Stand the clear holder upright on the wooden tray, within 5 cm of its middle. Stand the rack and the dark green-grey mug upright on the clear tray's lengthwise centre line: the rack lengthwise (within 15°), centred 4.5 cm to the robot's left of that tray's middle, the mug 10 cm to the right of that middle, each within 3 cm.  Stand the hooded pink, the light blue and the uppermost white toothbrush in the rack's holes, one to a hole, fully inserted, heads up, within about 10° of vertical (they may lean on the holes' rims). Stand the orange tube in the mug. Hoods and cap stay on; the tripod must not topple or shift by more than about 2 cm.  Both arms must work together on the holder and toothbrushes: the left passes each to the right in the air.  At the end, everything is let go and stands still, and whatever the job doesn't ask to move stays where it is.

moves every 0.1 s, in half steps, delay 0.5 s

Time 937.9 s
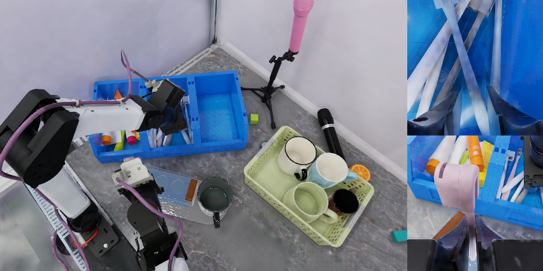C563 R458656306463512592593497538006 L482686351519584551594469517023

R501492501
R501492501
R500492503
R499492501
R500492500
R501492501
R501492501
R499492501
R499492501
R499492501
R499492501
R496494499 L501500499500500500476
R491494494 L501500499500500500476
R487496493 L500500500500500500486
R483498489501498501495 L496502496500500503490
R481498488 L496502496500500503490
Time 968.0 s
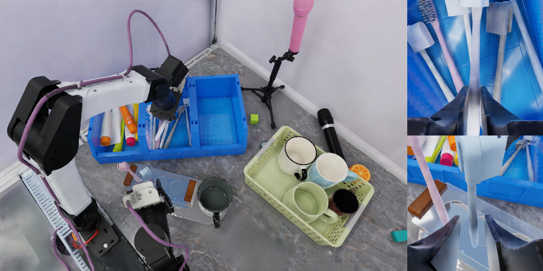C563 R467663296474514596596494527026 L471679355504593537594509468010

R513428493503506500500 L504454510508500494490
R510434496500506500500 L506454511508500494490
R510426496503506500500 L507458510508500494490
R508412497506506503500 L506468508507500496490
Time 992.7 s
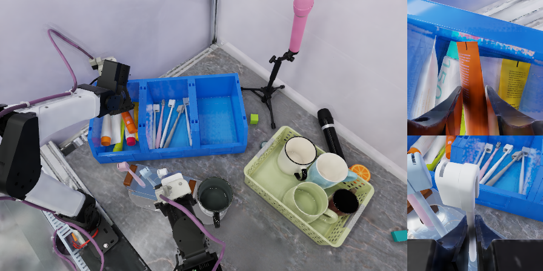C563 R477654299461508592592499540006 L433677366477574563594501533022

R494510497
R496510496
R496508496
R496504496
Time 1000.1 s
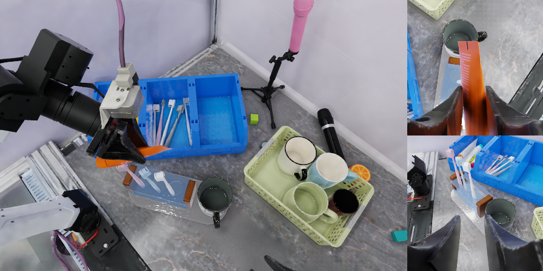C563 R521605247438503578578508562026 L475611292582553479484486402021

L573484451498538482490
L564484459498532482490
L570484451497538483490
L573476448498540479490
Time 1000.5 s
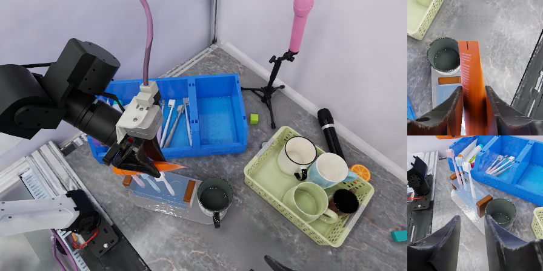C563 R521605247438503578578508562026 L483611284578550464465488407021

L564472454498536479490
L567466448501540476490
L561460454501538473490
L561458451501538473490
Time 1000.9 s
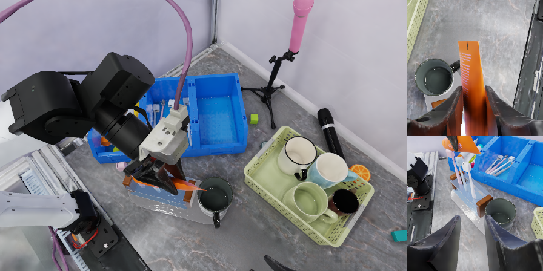C563 R521605247438503578578508562026 L491613277572549451449489415021

L547462460498530476490
L540466467498526479490
L536464471497524477490
L536462468497524477490
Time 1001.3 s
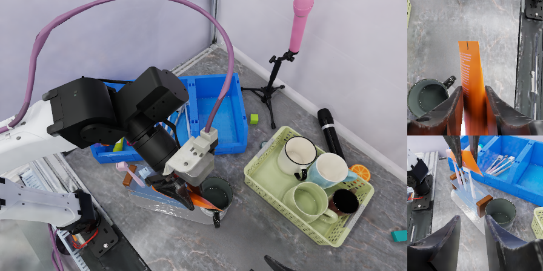C563 R521605247438503578578508562026 L500615270563548439435489425021

L532468467495524482490
L529468470495522482490
L528464474495520482490
L524468476494518483490
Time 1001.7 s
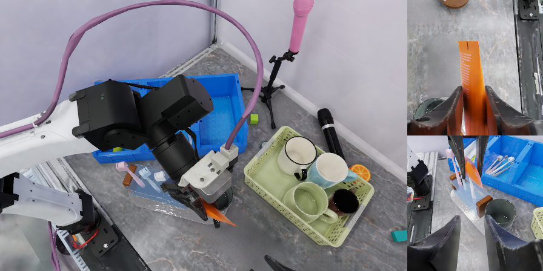C563 R521605247438503578578508562026 L505615266557547433427493432021

L522468474494518486490
L518470476493516487490
L515470479493514487490
L510472481493512490490
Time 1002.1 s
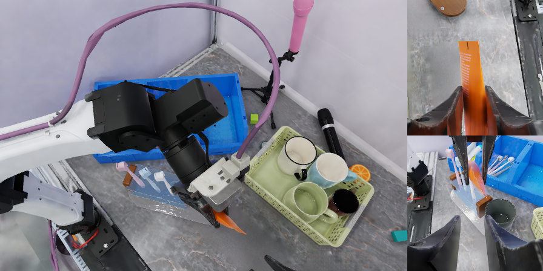C563 R521605247438503578578508562026 L509615263553546429422496438020

L507472484493510490490
L507472484493510490490
L505474486491508492490
L505474486491508492490
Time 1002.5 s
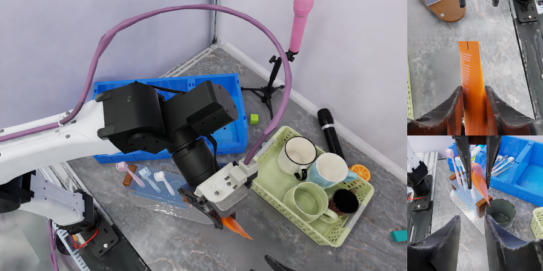C563 R521605247438503578578508562026 L511615261551546427419497441020

L505476486493508493490
L504482490494506494490
L503490494496504496490
hold
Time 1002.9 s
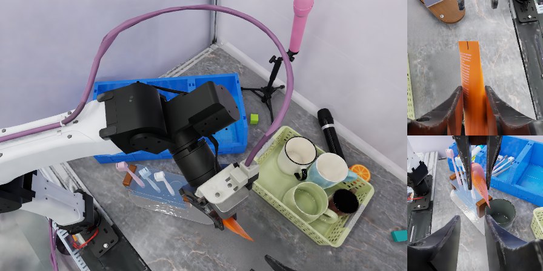C563 R521605247438503578578508562026 L511614261551545427418498442020

hold
L503502503
L504502504
L503502503
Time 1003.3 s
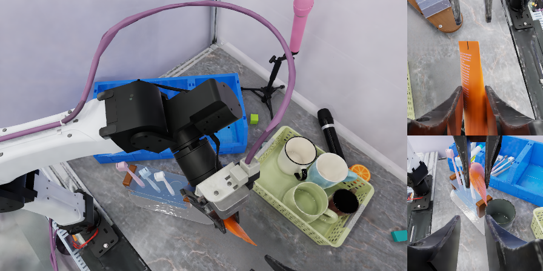C563 R521605247438503578578508562026 L512611259549541423416499445020

L503504503
L501504501
L501504501
L499504501
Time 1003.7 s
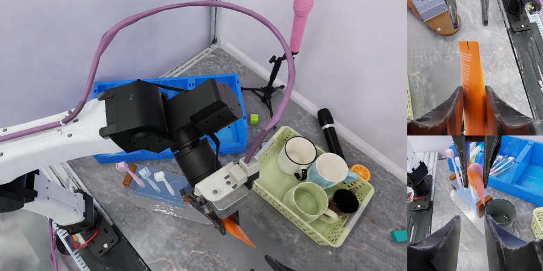C563 R521605247438503578578508562026 L512611259549540423416499446020

L499504501
L499504501
L499504501
L499506501
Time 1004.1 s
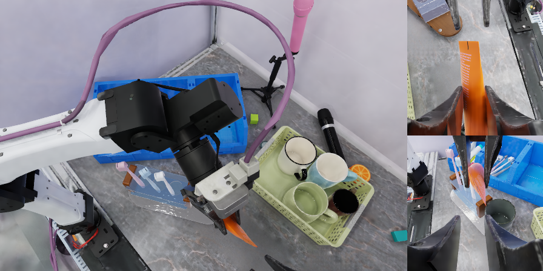C563 R521605247438503578578508562026 L512610259549540423416499446020

L499504501
L499504501
L500504500
R499498507507494490500 L500504500
R496496513514486480500 L500504500
R495492517521480473500
R488482516526474467500
R482468513530470463496
R476466510532466461500
R468472513528470468500
R461484512521472476500
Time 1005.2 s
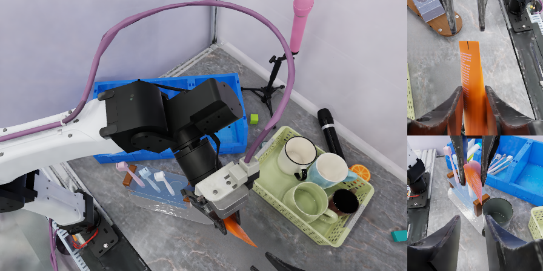C563 R522608249437505577577504563026 L512611259549540423416499446020

R459488511514478483500
R465484508511484488500
R468480505508488491500
R470482505507492496500
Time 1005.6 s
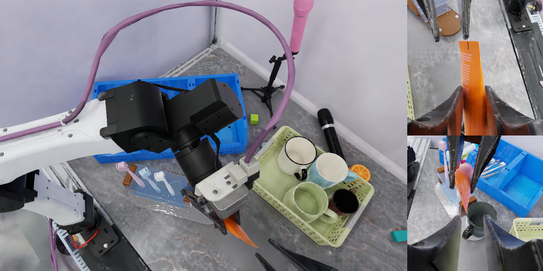C563 R523605253431506572571485569025 L512611259549540423416499446020

R473482508506494497500
R476482510
R480482512
R485480507
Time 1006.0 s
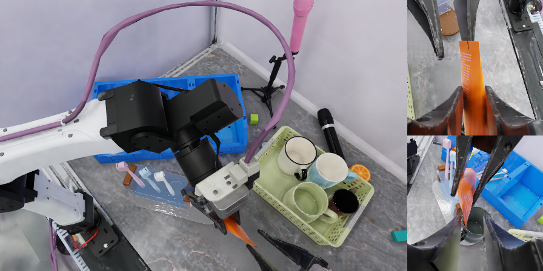C563 R518606256425508566563476574024 L512611259549540423416499446020

R487480504
R490480502
R490480502
R489480500
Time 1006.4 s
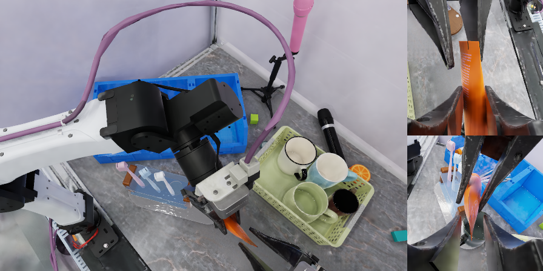C563 R516606257424508564561474575024 L512611259550540423416499446020

R489480500
R492480500
R494482500
R497490500
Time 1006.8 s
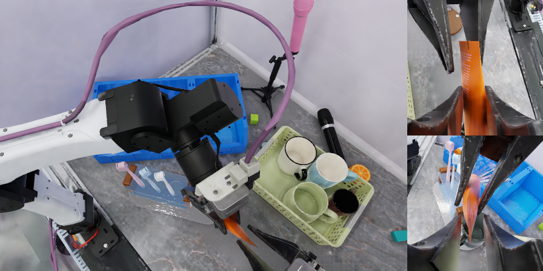C563 R515606257424508565561474575024 L512611259550540423416499446020

hold
hold
hold
hold
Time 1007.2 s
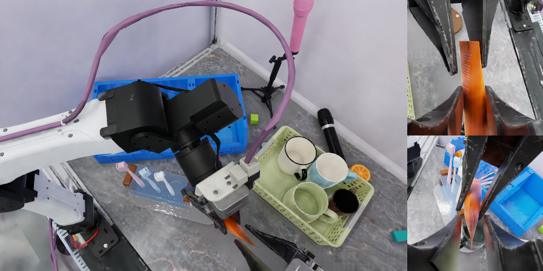C563 R514604257424508564560473575024 L512611259550540423416499446020

R500500500499500499476
R500500500499500499476
R501502501499500499486
R503500500501500499493
R503500500501500499494
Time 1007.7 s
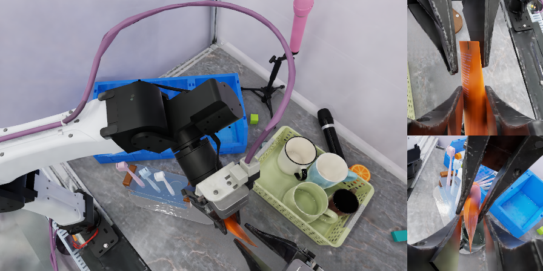C563 R514604257424507564560473575024 L512611259549540423416499446020

R503500500501500499494
R503500500501502499495
L497500500500500500521
L497500500500500500521
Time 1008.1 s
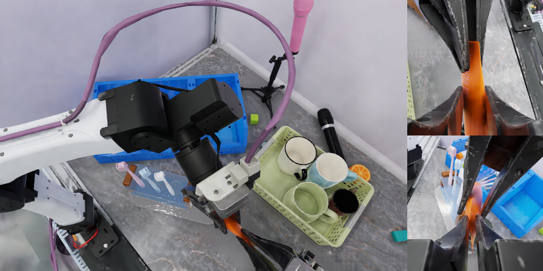C563 R514604257423508564560474576007 L512611259550540423416499445020

L497500500500500500519
hold
hold
hold
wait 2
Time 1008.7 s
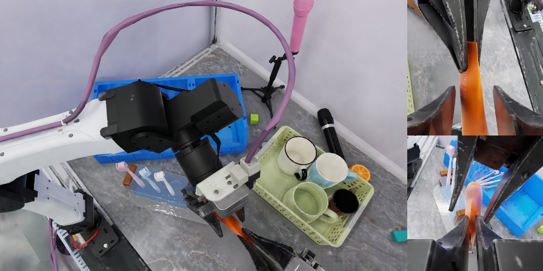C563 R514604257424508564561473575006 L512611259550540423416499445039

hold
L485486521
L470474546
L464468552
L456460557500490497500
L443468548497480500500
R504504499487510499495 L440476539497468503500
R513510498476520496495 L437474531500460500500
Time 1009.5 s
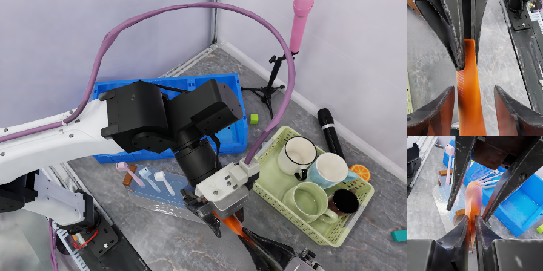C563 R514604258424508564561473575006 L510612261549542424417498445040

R521514501466532495495 L442478522501454501500
R524512501463538492495 L457486530503448500500
R521522507459540491495 L471494542503442503500
R520530514456542491495 L477496547501440504500
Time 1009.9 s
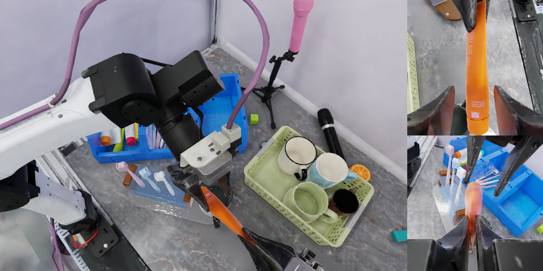C563 R514604257424508565561473575006 L506609270555543428421498439040

R515538531456542491495 L480494550501438504500
R511548546452544492495 L478492551503438503500
R504562568450546494495 L475494551503438503500
R499564579453546494495 L477492550504440501500
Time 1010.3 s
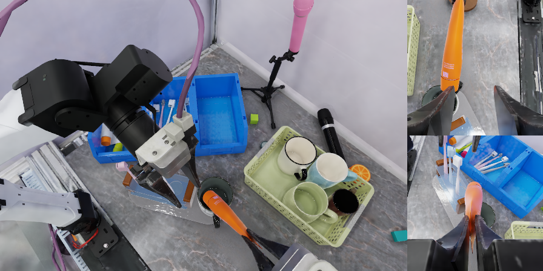C563 R516605258433519572569483570006 L494606272567543440434498425040

R501550565465540494495 L487492545504450501500
R501542568467540493495 L487492545504452501500
R501536571470542493495 L487494545503452503500
R497524567477536495495 L488494541501456501500
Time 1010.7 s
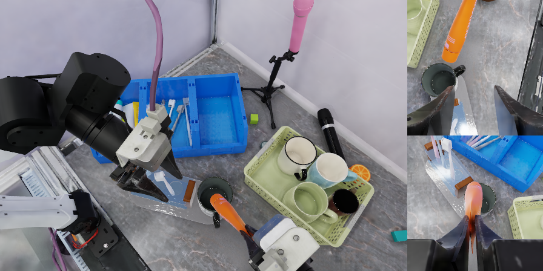C563 R515608261446536576579491560006 L487606275579546459455496411040

R491538569473534493495 L482492538503456500500
R493548565469536495495 L478494537503454500500
R494540564473532493495 L479496536503458500500
R494558552472526492495 L477496539501454501500
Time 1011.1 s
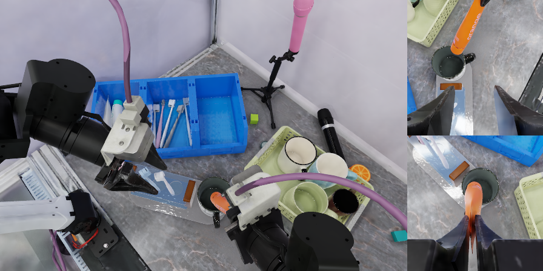C563 R513617271460553574587499548006 L482606280584549478476497403040

R499576538469522492495 L474496541503450503500
R503570528472516492495 L478496537501454504500
R500578525473512491495 L472496540503450503500
R499582521473508491495 L468492547501446501500
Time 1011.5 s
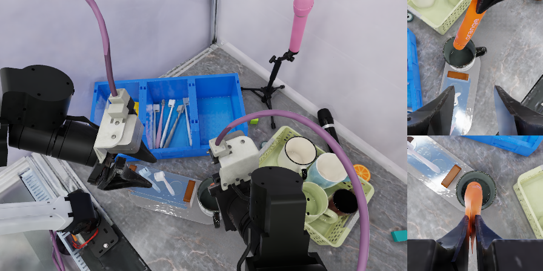C563 R510622282471564572593501537006 L478606283586550493493498400040

R497566517480506492495 L472488543504452499500
R497562517480504492495 L484486537503462497500
R499556516481504493495 L495480531503474494500
R497550517484504493495 L500478525503480491500
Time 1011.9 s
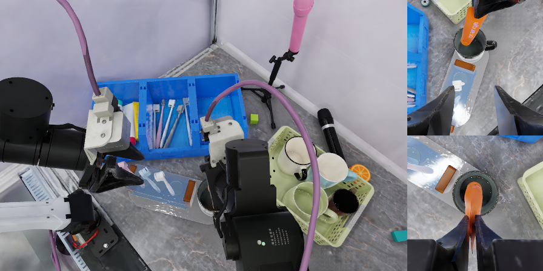C563 R508633288479575562596503529006 L473607285585552509511500401040

R497540511489504495495 L505476518503486491500
R499538504489504495495 L505476518503488491500
R499530504491504494495 L505476515503490491500
R500528508493504496495 L506476514503492491500
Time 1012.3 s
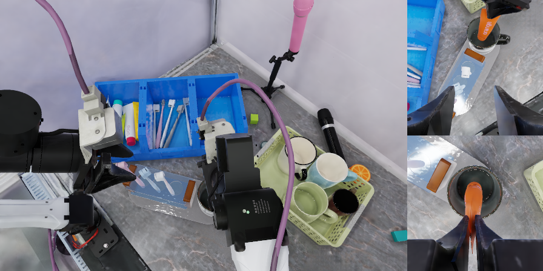C563 R508643291482582554596503528006 L469608287581555521525501403040

R500528508493504496495 L507478510503494491500
R499530507494504497495 L507484507503496494500
R500528506494502497495 L509490506
R499528507496502496495 L507492501
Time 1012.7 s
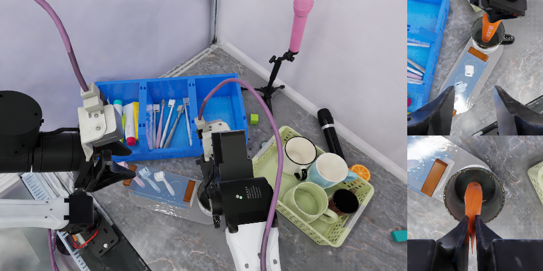C563 R507648292483585550596503527006 L469608288580554524528501404040

R499532507494502497495 L507496498
R499532507496502496495 L503496497
R499528507496502496495
R500522506
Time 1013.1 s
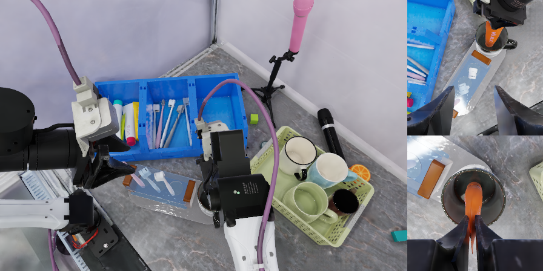C563 R507651292484586548596503527006 L469606290581552527531501405040

R499522504
R499520504
R497520506
R499520504
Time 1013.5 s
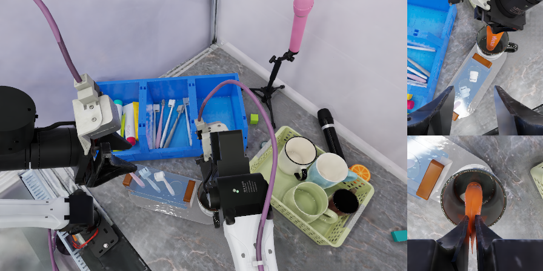C563 R508652292484587547596503527006 L470605290581551528532501405040

R500516506
R501506504
hold
hold
hold
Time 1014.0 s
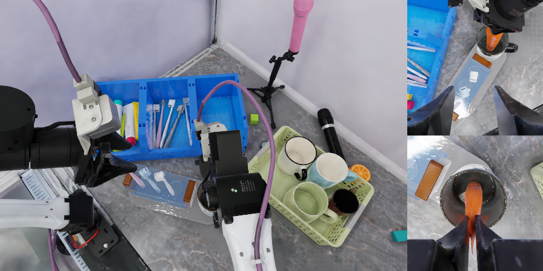C563 R507653292485587547596502527006 L470605290581551528532501405040

hold
hold
R501502501
R501504501
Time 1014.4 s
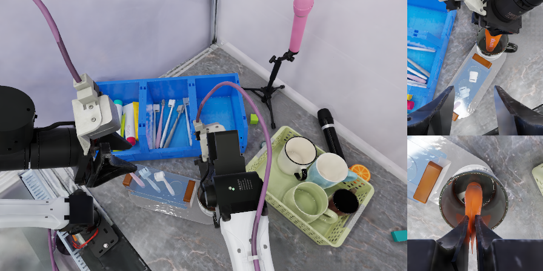C563 R507655293486587546597502526006 L470605290581551527531501405040

R500504500500500500529
R500504500500500500529
R501506499500500500525
R500506494
R501506493
R500502492
R500500494
R500500494
R501496496
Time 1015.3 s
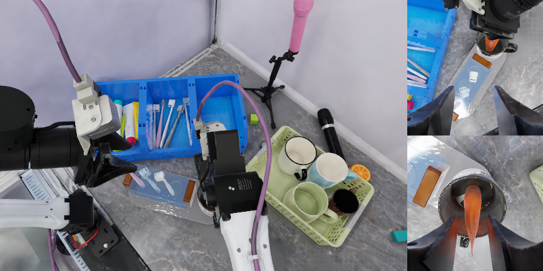C563 R507655294486587548597501526032 L470605290581551527531501405040

R504472484504500501500
R507450470509500503500
R515422450520504505500
R522384440534510508500
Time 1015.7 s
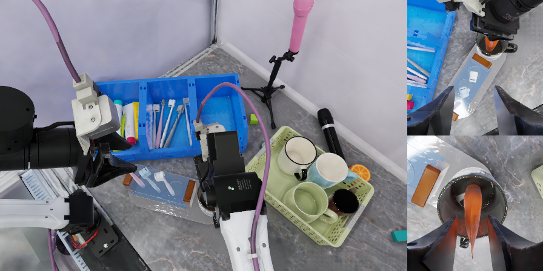C563 R507656293486587547597502526032 L470605290581551527531501405040

R528358430550518509500
R538352431558526509500
R545366430560532510500
R548382433555536509500
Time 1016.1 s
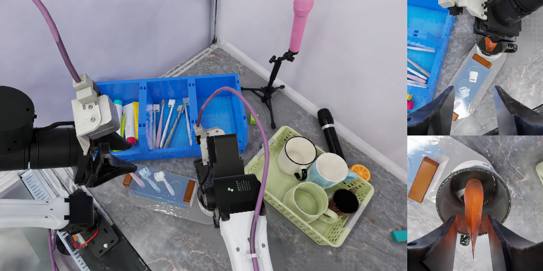C563 R508658290487589544597502526032 L470605290581551527531501405040

R538416467543528508500
R524444495528520505500
R516470518517512503500
R513492518508508500500
